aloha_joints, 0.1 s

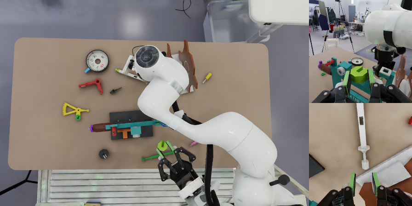R joints 1 60 58 -59 -52 90 -16, 641 -55 73, -5 -14 -99, 92 -40 1, 31. L joints -39 37 -49 -94 95 54 -135, 388 -67 277, 81 58 -7, 58 -79 17, 31. Camera 476 10 1020, 8 -6 -99, 0 -100 6
[-0.689, 0.645, -0.857, -1.643, 1.654, 0.940, -2.348, 0.38, 0.021, 1.050, 1.021, -1.038, -0.903, 1.578, -0.274, 0.39]

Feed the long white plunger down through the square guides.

[-0.689, 0.645, -0.857, -1.643, 1.654, 0.940, -2.348, 0.01, 0.028, 1.062, 1.017, -1.026, -0.911, 1.583, -0.311, 0.39]
